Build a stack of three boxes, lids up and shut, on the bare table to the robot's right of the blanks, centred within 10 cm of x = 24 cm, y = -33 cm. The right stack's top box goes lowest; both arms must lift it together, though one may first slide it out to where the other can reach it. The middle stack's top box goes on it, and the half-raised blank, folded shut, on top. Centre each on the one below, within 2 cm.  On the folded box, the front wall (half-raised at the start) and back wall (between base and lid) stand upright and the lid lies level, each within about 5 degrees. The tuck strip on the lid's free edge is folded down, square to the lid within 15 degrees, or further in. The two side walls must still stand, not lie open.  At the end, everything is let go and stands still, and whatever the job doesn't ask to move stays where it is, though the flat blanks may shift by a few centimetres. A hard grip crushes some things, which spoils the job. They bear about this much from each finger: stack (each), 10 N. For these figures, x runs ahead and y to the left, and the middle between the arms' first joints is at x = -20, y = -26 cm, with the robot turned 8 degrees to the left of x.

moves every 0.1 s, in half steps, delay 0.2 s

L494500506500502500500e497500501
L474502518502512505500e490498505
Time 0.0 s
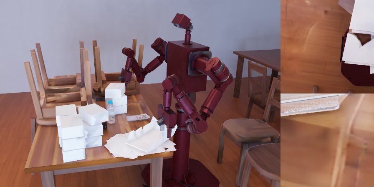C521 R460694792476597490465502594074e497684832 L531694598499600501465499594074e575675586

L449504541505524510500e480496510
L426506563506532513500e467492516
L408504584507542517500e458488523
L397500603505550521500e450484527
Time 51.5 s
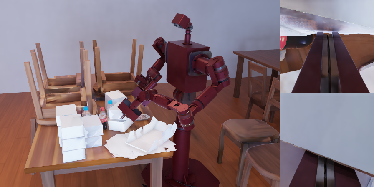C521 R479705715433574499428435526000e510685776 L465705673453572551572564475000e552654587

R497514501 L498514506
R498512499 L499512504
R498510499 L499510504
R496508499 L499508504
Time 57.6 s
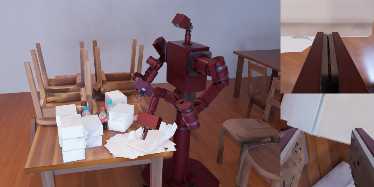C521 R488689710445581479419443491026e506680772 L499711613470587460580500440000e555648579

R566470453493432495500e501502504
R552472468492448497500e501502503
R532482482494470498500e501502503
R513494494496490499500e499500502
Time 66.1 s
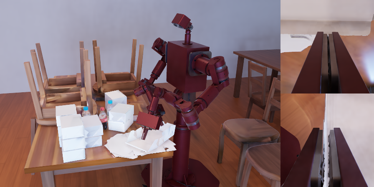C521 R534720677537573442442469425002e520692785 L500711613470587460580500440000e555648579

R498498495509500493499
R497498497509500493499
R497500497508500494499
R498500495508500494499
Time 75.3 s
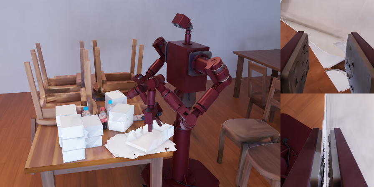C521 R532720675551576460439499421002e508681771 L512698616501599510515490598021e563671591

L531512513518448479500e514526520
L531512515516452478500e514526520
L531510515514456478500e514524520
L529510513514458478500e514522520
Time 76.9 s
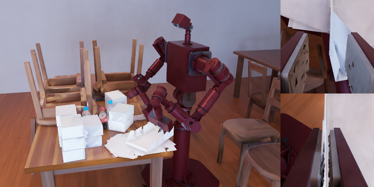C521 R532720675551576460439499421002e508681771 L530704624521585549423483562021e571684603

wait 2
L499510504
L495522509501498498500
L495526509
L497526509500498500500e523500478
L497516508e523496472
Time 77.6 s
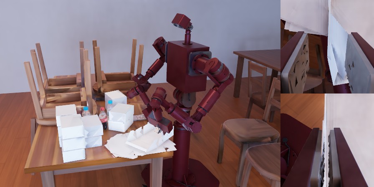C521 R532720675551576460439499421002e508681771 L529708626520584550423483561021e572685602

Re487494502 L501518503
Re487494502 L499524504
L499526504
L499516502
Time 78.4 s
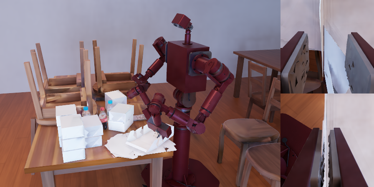C521 R532720674551576460439499421002e507680772 L528716628520584550422482560021e577686601

L499514502500500500494
L500508500500500500493e505498493
Re489494500 L500502500500500500495
Re489494500
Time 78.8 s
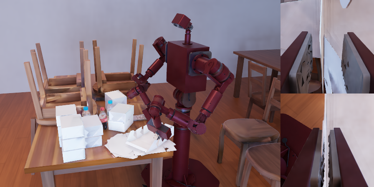C521 R532720674551576460439499421002e506680772 L528719628520584550422482560013e578687601

hold
hold
hold
hold
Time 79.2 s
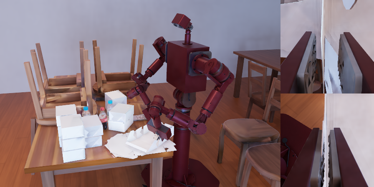C521 R532720674551576460439499421002e505680772 L528719628520584550422483560012e578686601

hold
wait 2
L500498500500500500495
L500500500500500500495
hold
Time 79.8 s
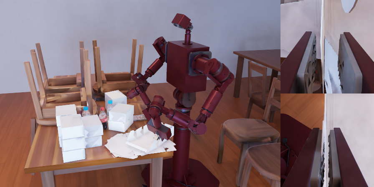C521 R532720674551576460439499421002e505680772 L528719628520584550422483560007e578686601

hold
hold
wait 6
L500498500500500500495
L500500500500500500495
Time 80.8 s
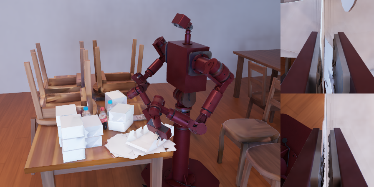C521 R532720674551576460439499421002e505680772 L528719628520584550422483560005e578686601

hold
hold
hold
R500492500 L500492500497498501499
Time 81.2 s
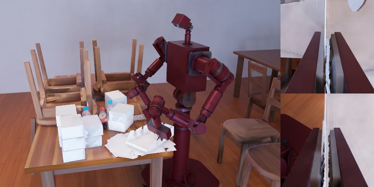C521 R532720674551576460439500421002e505679772 L528719628520584550422483561002e578686601

R500484500 L499482502
R500480500 L501478503497500503499
R500476500 L504476501494502504499
R500474500 L502474501494500504499
R500476500 L502474501494500504499
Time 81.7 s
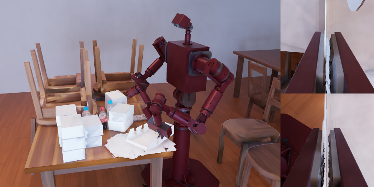C521 R532717675551577460439499421002e504679772 L529716629519586548422483560002e578686601

R500484500 L502482501
R500494500 L500494500
Le503496491
Le503496491
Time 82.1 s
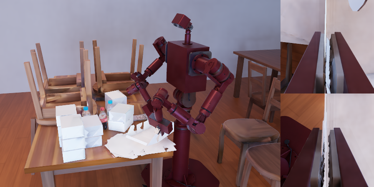C521 R532713675551576460439500421002e503678771 L529711629516588545423483561002e577686601

hold
hold
hold
R495492502502502501499 L494492504498504506499
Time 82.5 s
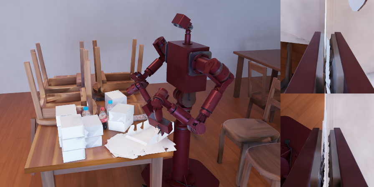C521 R532713675551576460439500421002e503678771 L529711629516588545423483561002e576685600

R492484506502506501499 L487482508494506511499
R494486504 L487484506495506509499
R494488506500504500499 L489484507496506511499
R492484506500506500499 L487480508495508513499
R492486504500506500499 L489484507495506509499
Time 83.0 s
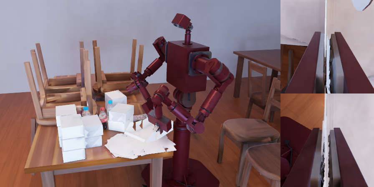C521 R531710675549577459436500423002e502677772 L527708630512590542426480564002e575684600

R494486504500506500499 L487484506494506511499e494490487
R492484506500506500499 L485480507495508513499e492488487
R492486506500504500499 L490484505497506509499
R492486506500506500499 L489484507497508509499
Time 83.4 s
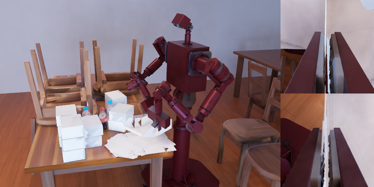C521 R529707676547577457433500426002e501678773 L524704632507592538432476569002e573683599

R492484506500508500499 L487480508495510513499
R494488504 L489486507496506511499
R494486504501504498499 L489486507496506511499
R492482506501506498499 L487480508495508513499
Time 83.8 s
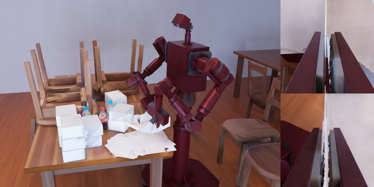C521 R527703677546577455429500429002e500678774 L521701634501594535438473574002e571682599

R492488506 L487484506497506509499
R492488504500506500499 L487486506497508509499
R492482506500508500499 L487482508495510513499
R492488506 L490486505497506509499
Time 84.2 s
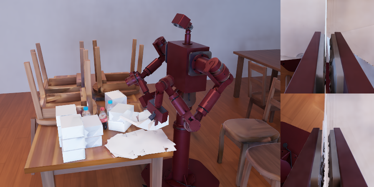C521 R525700678544577453427501432002e499677775 L519697635495594533445470578002e569681599

R492488504502506501499 L490484505497508509499
R492482506502508501499 L486480510495510513499
R494486504 L489486507497506509499
R492486504500506500499 L490486505498508512499
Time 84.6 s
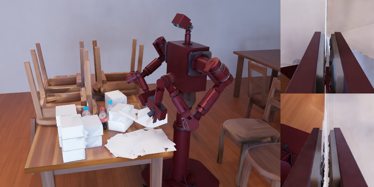C521 R524697679542577451423501436002e498677776 L516693637489594531452468582002e567679599

R489482507501508498499 L485482507496512516499
R492488504 L489486507497508509499
R492488504500506500499 L489486507497508509499
R490482505500508500499e504504499 L485482507497510514499
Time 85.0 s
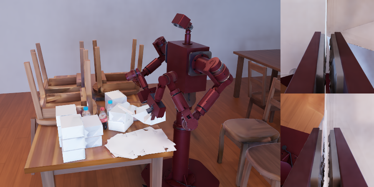C521 R522694680540577450421501439002e497676776 L513690639482594530461465585002e566678599

R492488504e507504498 L490488505499506510499
R494488504500506500499 L489488507497508509499
R491484507500508500499 L484482509496512511499e488498510
R492488504 L487486506499508508499e492502512
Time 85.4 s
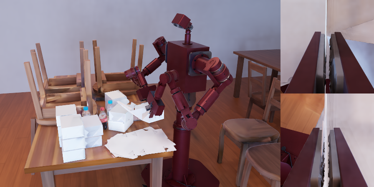C521 R520690681537577448418501443002e497676776 L510687640475592529470464589002e564677599

R492488504500506500499 L489488507499510510499
R490484505500510500499 L484486509497512514499
R492490506 L487490506497508509499
R492490506501506498499 L487490506497508508499
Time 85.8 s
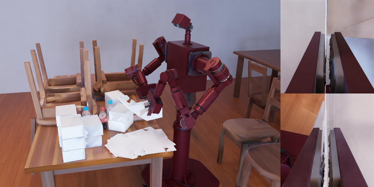C521 R518688682535577446415502447002e496676777 L508684642471591530480464591002e563677600

R487486506501508498499 L480486510498512512499
R490490505500506500499 L485490507499510510499
R490492505500508500499 L485492507499510508499
R487488506500510500499 L480488510499512510499e492500510
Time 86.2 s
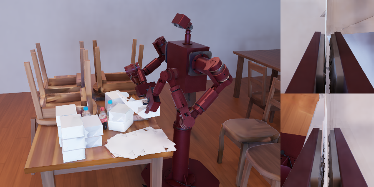C521 R516685683532577444412502452002e495676777 L504681644466589531490464593002e561676600

R490490505500506500499e508502496 L483490507499510508499e493502513
R490492505500506500499e510504495 L482492508499510508499
R488490504500510500499 L480492510499512510499
R490492505500508500499 L482492508499510508499
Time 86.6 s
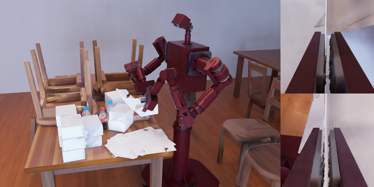C521 R513682684529577442410502457002e495676777 L500679646462586533501465593002e560676601

R490494505500508500499 L482494508500510506499
R487494506500510500499 L477494511499512508499
R487496506500508500499 L480494510499510508499
R487496506501508498499 L480496510500510506499
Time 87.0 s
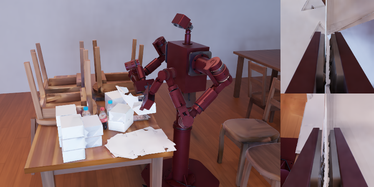C521 R511680685525577441407502464002e495676778 L496677648460584536512466593002e560675601

R487494506500510500499 L477496511500512506499
R487496506500508500499 L478496509500510506499
R487498506500508500499 L478496509500510506499e490498511
R485498505500510500499 L477498511498512506499e489498513
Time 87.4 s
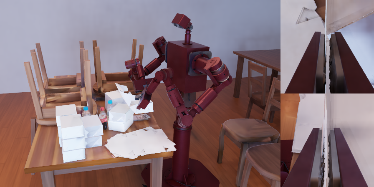C521 R508679686521576439405502470002e495676779 L491677650459582539521467592002e558674601

R487498506500510500499 L477498511500510506499
R487498506502508501499 L477498511501510504499
R485500505503510499499e507504498 L476500513501510504499
R487500506500510500499e511508500 L477500511500512506499
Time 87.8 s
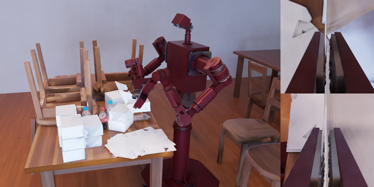C521 R506679687517577438403502476002e495677780 L487676652458581542529468590002e557673603

R487500506500510500499 L477500511499512504499
R485500505500510500499 L474500512499510504499
R485500505500508500499 L476500513501510504499
R487502506500508500499 L477500511501510504499
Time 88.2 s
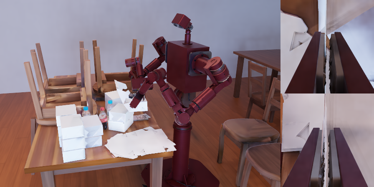C521 R502679689512577437401502484002e496678780 L481676655459579546539469587002e554672603

R487502506500510500499 L477502511501510504499
R485502505501510498499 L476502513501510503499
R485502505500508500499 L476500513499510502499
R485502505500510500499 L476500513499510504499
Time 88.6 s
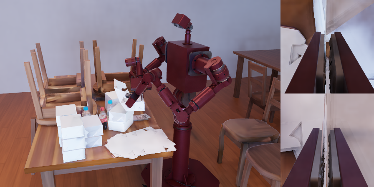C521 R499679690508577436400503491002e496678781 L476677658461578549546470583002e552670604

R485502505500510500499 L474502512501510504499
R485502505500508500499 L476502513501510503499
R485502505500510500499 L476502513501512503499
R485502505500510500499 L476500513501512504499
